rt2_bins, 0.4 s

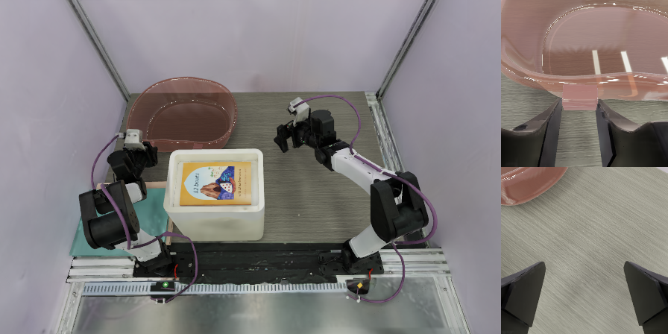R 418 -111 164, 72 57 -39, 62 -79 0, 89. L 401 389 110, 98 -8 -21, -7 -100 2, 33. Camera -172 7 948, 50 1 -87, -1 -100 -2

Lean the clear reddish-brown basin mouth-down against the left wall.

0 128 128 128 128 128 128 0 134 129 172 125 85 130 255
